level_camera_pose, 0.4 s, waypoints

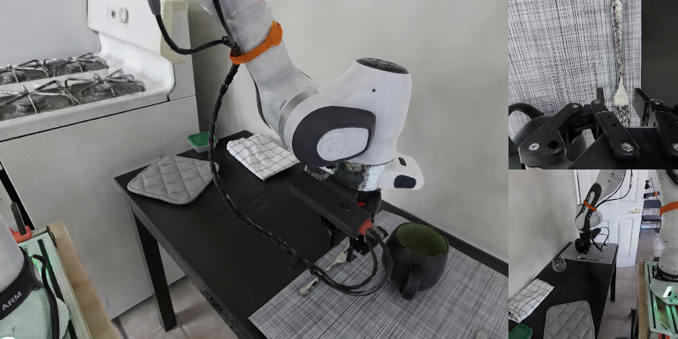R 171 443 417, 2 100 1, -57 0 82, 34. Camera 507, 0 54 84, 100 0 0
R543611354502600501443500582034

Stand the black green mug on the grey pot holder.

R550588355498599511467489594034
